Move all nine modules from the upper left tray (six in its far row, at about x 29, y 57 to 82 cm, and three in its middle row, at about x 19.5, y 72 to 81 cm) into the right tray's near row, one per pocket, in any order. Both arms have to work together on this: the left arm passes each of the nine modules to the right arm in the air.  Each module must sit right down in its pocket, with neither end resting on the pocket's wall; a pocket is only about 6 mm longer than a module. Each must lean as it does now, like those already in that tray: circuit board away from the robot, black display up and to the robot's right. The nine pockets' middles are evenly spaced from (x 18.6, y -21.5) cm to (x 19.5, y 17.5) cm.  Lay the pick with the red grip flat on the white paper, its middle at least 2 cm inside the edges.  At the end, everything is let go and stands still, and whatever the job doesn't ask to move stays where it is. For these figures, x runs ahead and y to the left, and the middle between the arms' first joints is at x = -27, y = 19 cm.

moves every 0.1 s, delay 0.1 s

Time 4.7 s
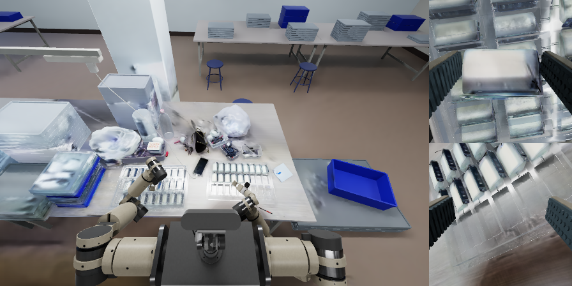C549 R544765385492581559578542453076e573750303 L411768387481598509511492599068e393730342

R452497499486514521500 L568500493502504499490
R451498497485515522500e503482531 L568500494503504499490e538489502
R452498497485515522500 L567500493503504500490e539485501
R453498497485515521500 L560499494502504501490
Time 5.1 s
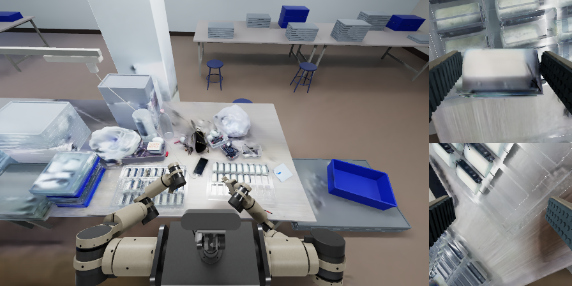C549 R521765384474587542548549427076e572742318 L442769384483597514516489598068e412727342

R451499496485515522500 L555499495502504500490
R452499496486515522500 L538499496
R452499496485514521500 L522499497
R450499496485514520500e503496506 L510499499
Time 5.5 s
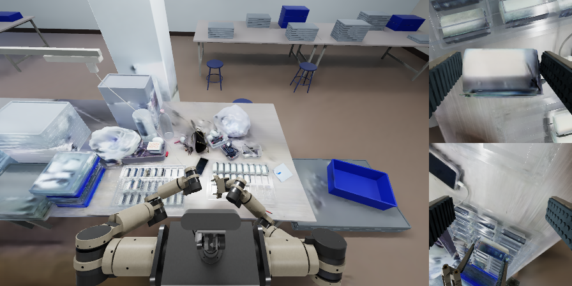C549 R502764382455584532516542411076e572738322 L461769382483597517521487597068e426722341

R452499496486514519500 L502499500
R458500496489511517500
R462501496490510515500
R475501497493507509500e503498504
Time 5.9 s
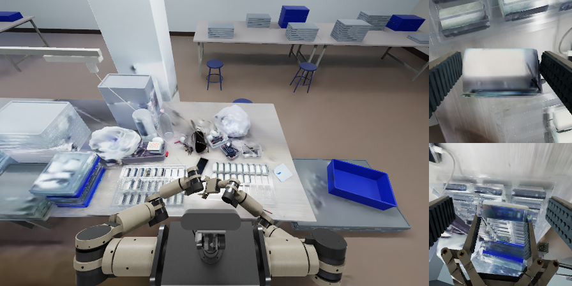C549 R478763380435572525485520403076e572737323 L463768382483597517521487597068e428721341

R487501498496503504500e504497506
R494501500498501502500
hold
hold
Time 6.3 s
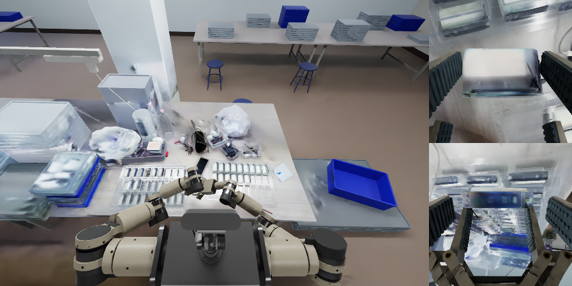C549 R472764379432569524479513403076e572737324 L463768382483597517521487597068e428721341

hold
R496506503
R492512506
R491511505
R492509503e504491511
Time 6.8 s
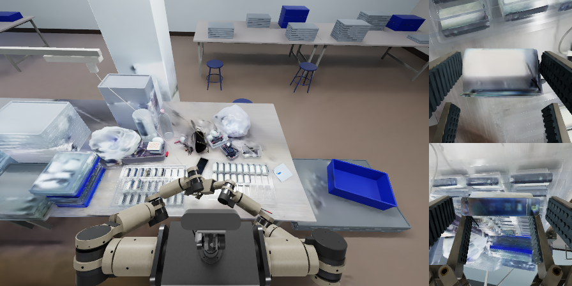C549 R470767381432569524479513403076e572736324 L463768382483597517521487597068e428721341

R496505501499500500489e509492514
R501502501500500499489
R500500501500500500491
R500500500500500500493
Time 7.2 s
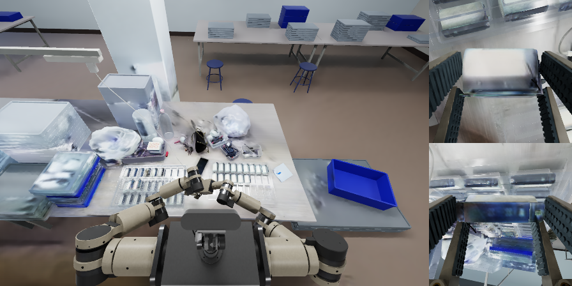C549 R468768381432569524479513403072e573734327 L463768382483597517521487597068e428721341

R500500500500500500493
R500500500500500500493
hold
L500500500500501500514
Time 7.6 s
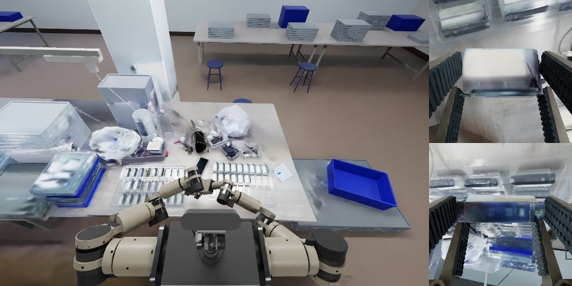C549 R468768381432569524479513403072e573734327 L463768382483597517521487597068e428721341

L500500500500501500509
L493497500500500500507
Re509493511 L487495500
R507501502499499500490e516494514 L471496501
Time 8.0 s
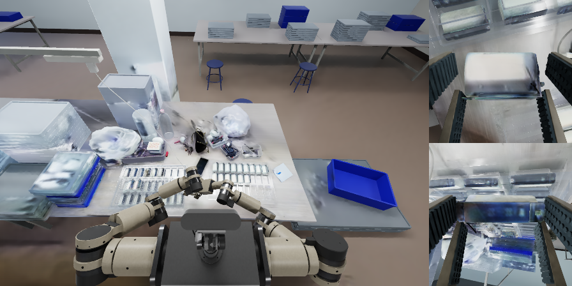C549 R468768381431569524479513403072e574733328 L461767382483597517521486597075e425722341

R517503506499498499490 L457497503499499500500
R532504509498496500504 L447499505498496500500
R547506513496495500500 L439501507497495501500
R557508517495494500490 L438502508497496501500
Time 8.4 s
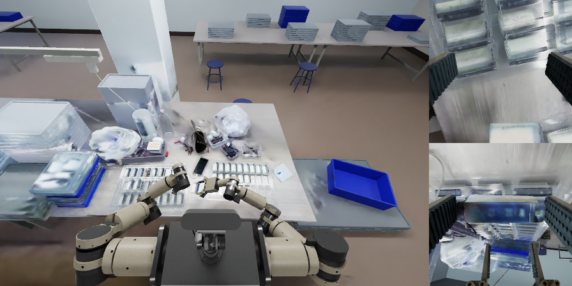C549 R479770384431570518484510402072e583733333 L441766383482597514517489598075e412726343

R562508518495493501490 L437502508498496500500
R557513518496495500490 L437502508498496500500e447498502
R549518516497496500504 L437501508498496501500e447493501
R528517509498497500500 L436500508498495501500
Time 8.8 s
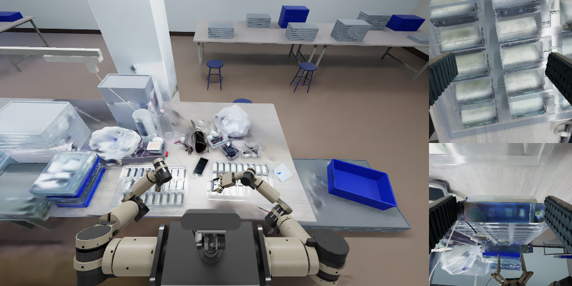C549 R504776391429570506495504400072e598734337 L414767386482598510512492599075e392727343

R511515504499500500490 L437501507497495501500
R503507501e497504497 L436500507497495501500
R501501501499500500504e496502498 L437500507498496500500e455485492
R499498501 L437501507498496501500e457483491
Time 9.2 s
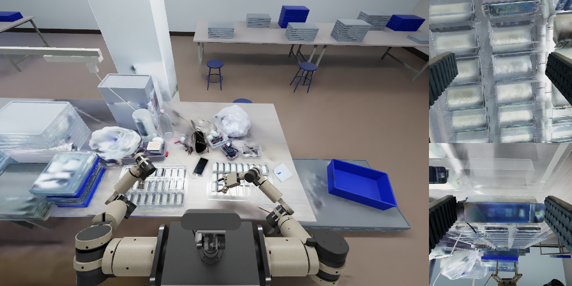C549 R509781393429571504497502400072e600735337 L386767390481598504505496600075e373723341

R500497501500501500490 L436502507498495501500
R500498501 L446509506498496500500
R500499501500501500504 L455516504498497501500
L473516501
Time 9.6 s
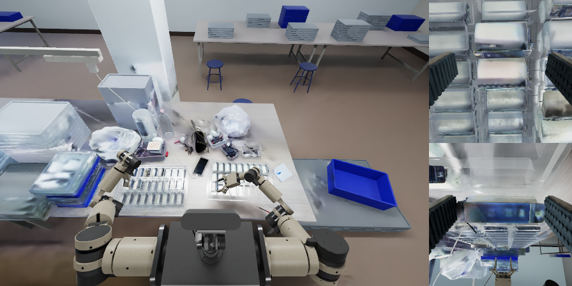C549 R509781392429571504497502400072e600735337 L364769392480598501499499600075e360718337

R500499501500500500490 L489514499
L496507500
R500500500500500500504 L499501499
hold
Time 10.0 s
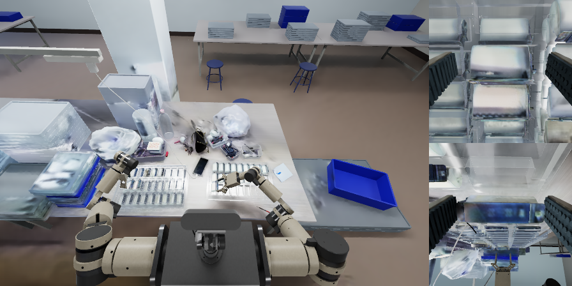C549 R509781393429571504497502400072e600735337 L356775393479598499497500600075e357719335

R500500500500500500490
hold
R500506500500500499504 L498508500
R500513499 L496516500
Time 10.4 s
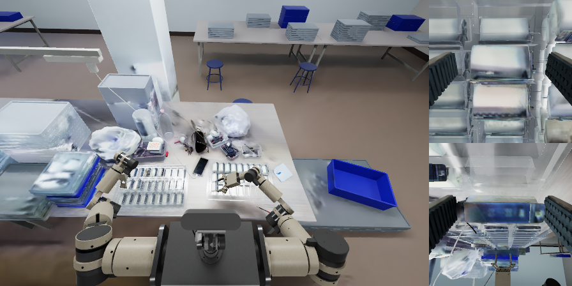C549 R509781393429571504496502400072e600735337 L356776393479598500498500600075e357719335

R498516499500500499490 L496516499
R497516500 L497514499
R498513499500500500504 L498508499500500500484
R498511499 L499502499500500500484
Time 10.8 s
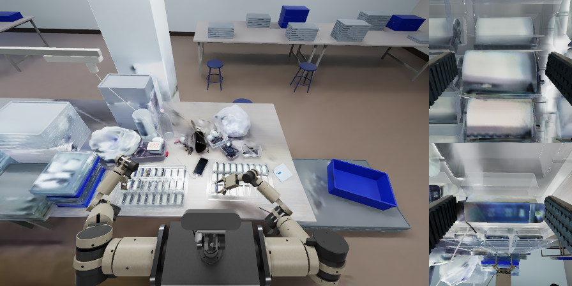C549 R508788393430572504496502400072e598736336 L355782393480598500498500600073e356721333

R499506500500500500514 L500500500500500500488
R499501499500500500505 L500499500500500500492
L500498500500500500492
L500500500500500500492
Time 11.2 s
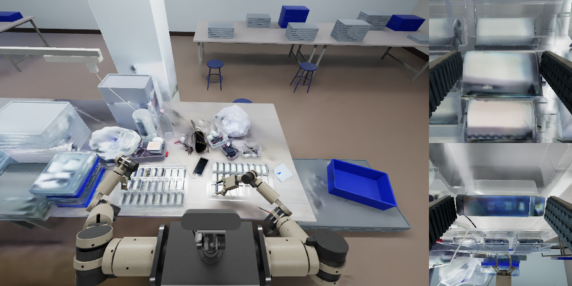C549 R508790393430571504496502400075e598736335 L355782392480598500497500600068e356721333

hold
hold
R502493500 L501493500
R504486500 L501486500
R501478499 L504474500
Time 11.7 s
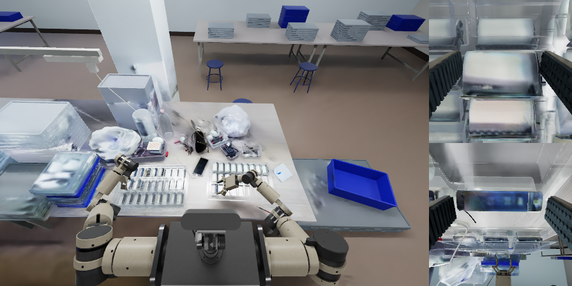C549 R508789392430571504496502400075e598736335 L355780392479598500497500600068e356721333

R497471497501501500500 L508465500
R477474492503504501500 L523475500501501500490
R459478487504506501500 L537487498502502500490
R449478481505505500500 L550495495502504500490
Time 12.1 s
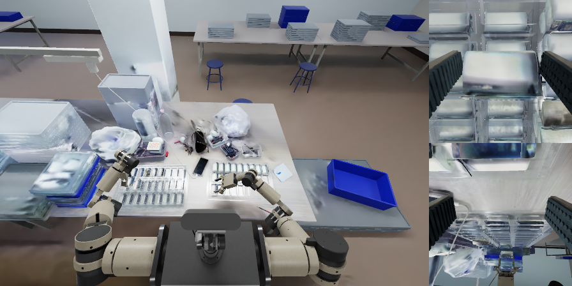C549 R502777390430571510491505401075e597736335 L362768392479598500498499600068e360718337

R444476481505506500500e462501488 L560500494502505500490
R449478482504506501500e463498489 L563501494502504499490
R454480483504505501500 L564500494502504499490
R469487489503503500500 L563500494503505499490
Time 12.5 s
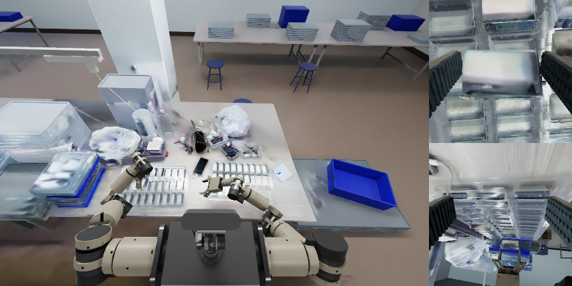C549 R480767382431570521481512402075e584736331 L388768389480598505504496600068e373722341

R481492492501501501500 L563501493503505499490e534501509
R492497497e502494506 L564501493502505500490e536497509
Re508494509 L563499494502505500490
L565499493502504499490
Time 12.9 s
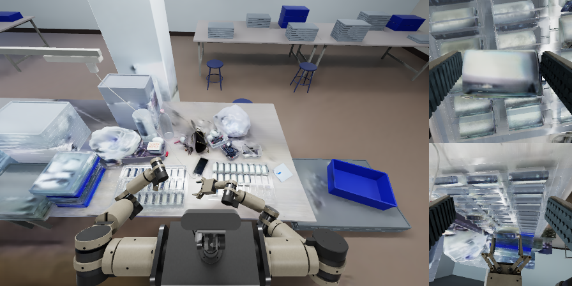C549 R472764380431568524479513403075e579734331 L416768387481598510511492599068e389723345

L563500493502504500490
L563500493502505500490
L563500493502504499490e553498492
Re506494507 L555500494502504499490e549498489
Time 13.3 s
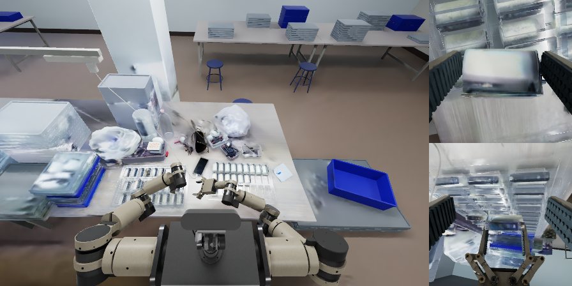C549 R473764380431569524479513403075e580733332 L444768384482597514517489598068e409722346

Re507494508 L549500493502504500490
L533500496
L520499498500501500490
L509499499
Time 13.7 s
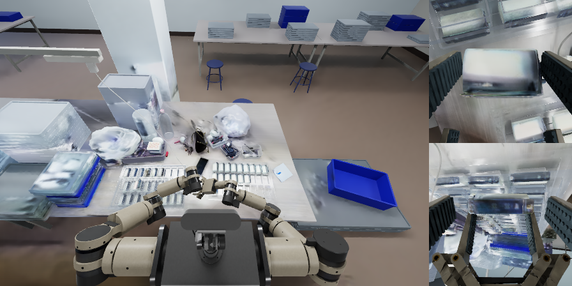C549 R473764380431569524479513403075e581732333 L462768382482597517521487597068e425720343

Le503504497
Le502505497
hold
hold
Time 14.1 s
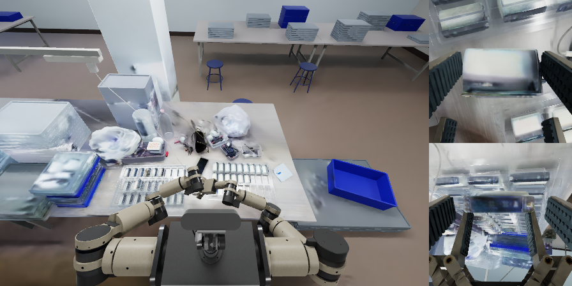C549 R473764380431569524479513403075e581732333 L463768382482597517521487597068e427719342

hold
hold
hold
R495504502500500499500
R490508504
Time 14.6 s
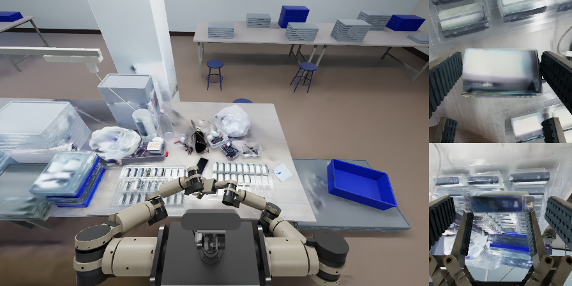C549 R472764380432569524479513403075e581731333 L463768382482597517521487597068e427719342

R491508504
R493507503
R496504501501500499489
R499501500501500499489e502495505
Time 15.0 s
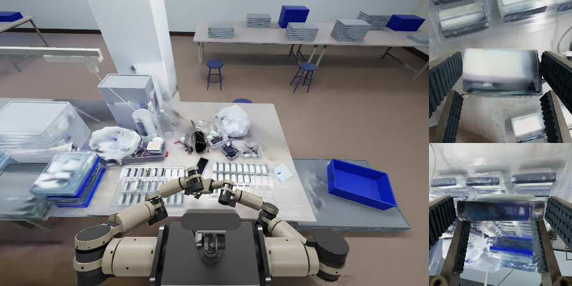C549 R469767381432569524479514403074e578730333 L463768382482597517521487597068e427719342

R500500500500500500492e503495505
R501501501500499500493
R500500500500499500493
R500500500500500500493
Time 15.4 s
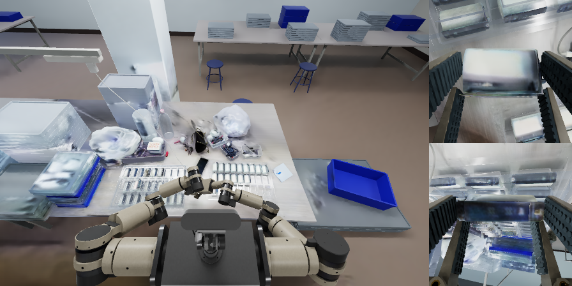C549 R468768381432569524480514403072e578729334 L463768382482597517521487597068e427719342

hold
hold
hold
L501500500500501500514
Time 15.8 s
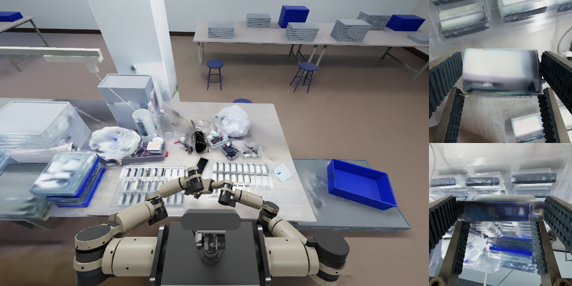C549 R468768381432569524479514403072e578729334 L463768382482597517521487597068e427719342

L501500500500501500509
L493498499500500500507
L486495499
R507501501 L471496502500499500500
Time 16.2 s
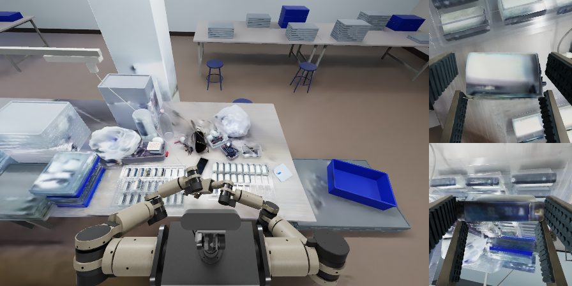C549 R469768382432569524479514403072e579729334 L461767382482597517521487597075e425720342

R514502503499499500490 L457497504499498500500
R530504506498497500490e527504508 L446499506498496500500
R545505509497496500490 L439501509497495500500
R557507513497496500504 L437502509497495500500
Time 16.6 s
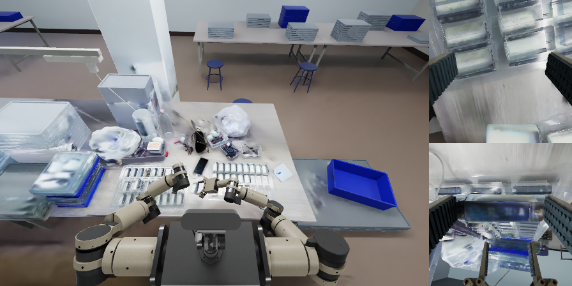C549 R478769383431570520483511402072e587731336 L441766384482597514517489598075e411724344

R562507514496495500500 L437502509498495500500
R564508514496495500490e536509498 L437502509497495501500
R565508514496495501490e532509496 L435502509497494501500
R553513511496496501504 L437501509498494500500
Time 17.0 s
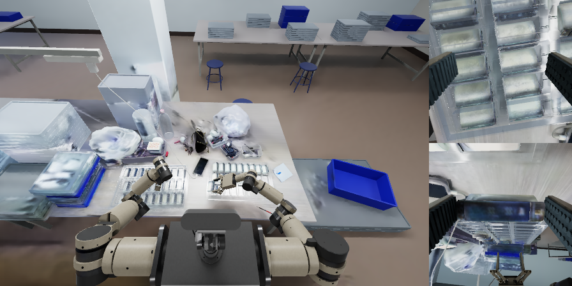C549 R505772389430571510492506401072e604734338 L413767387481598508510494599075e392726344

R546518511497497500500 L436501509497495501500e449487497
R527518506498498500490 L435502509497495501500e450483495
R509515503 L435501509498494501500
R503508500500500500504 L445509507498495500500
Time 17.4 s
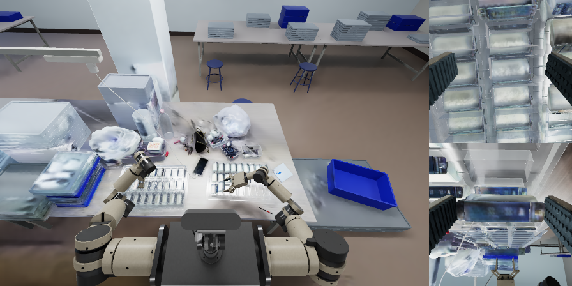C549 R521779392429571504496502400072e612735337 L385768391480598503502498600075e373721342

R501502500e495504497 L454516505498497500500
R500500500500500500490e494504498 L472516502
L489514500
R500500500500500500504 L496508499
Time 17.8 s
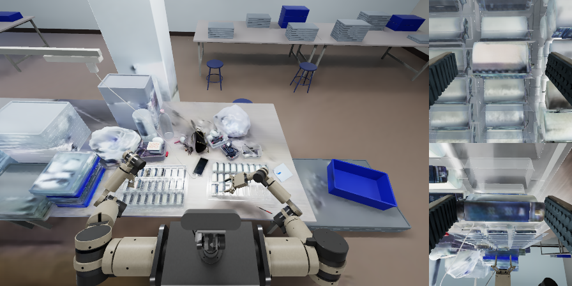C549 R521781392429571504496502400072e611736336 L369774393480598500498500600075e364720339

L499502499
R500500500500500500490
hold
R499507500500500500504 L498508500500499501500
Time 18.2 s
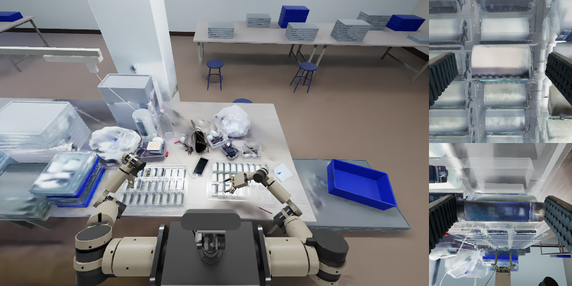C549 R521781392429571504496502400072e611736336 L369775393480598500498500600075e363721338

R499513500 L497516501
R498515500500499500490 L497516500
R497516500 L497514499
R497513499500500500504 L498507499500499501484
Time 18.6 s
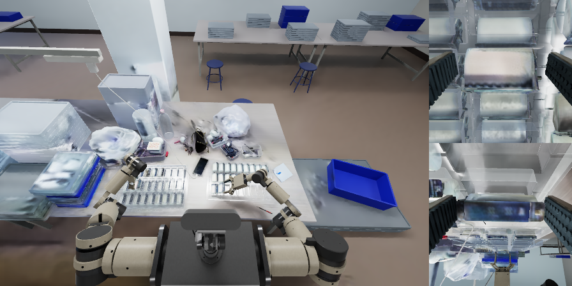C549 R521786392429571504496502400072e610737335 L368781393479598500497500600075e363723337

R498511499 L499502499500499501484
R499506500500500500514 L500501500500500500488
L500500500500500500492
L500499500500500500492
